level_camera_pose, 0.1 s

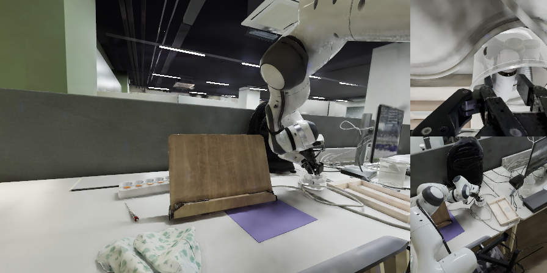R 549 240 779, 52 85 14, -22 -2 97, 37. Camera 305, 0 10 100, 100 -5 0
R637560445552585514478498597037

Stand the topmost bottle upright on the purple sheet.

R638560445554583514475500597036
